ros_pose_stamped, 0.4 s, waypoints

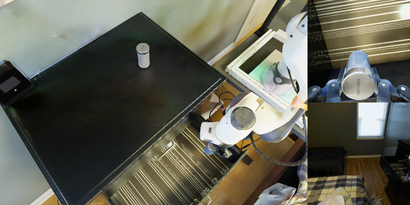R 503 5 -245, -1 0 -100, -13 -99 0, 44. Camera 831 -2 616, -29 -34 -89, -75 66 -1
pose: {position: {x: 0.5033, y: 0.0049, z: -0.2445}, orientation: {x: 0.998, y: -0.066, z: -0.006, w: 0.000}}
gripper: {position: 0.0443}

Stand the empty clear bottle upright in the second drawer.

pose: {position: {x: 0.5039, y: 0.0039, z: -0.3036}, orientation: {x: 0.998, y: -0.066, z: 0.002, w: 0.002}}
gripper: {position: 0.0041}
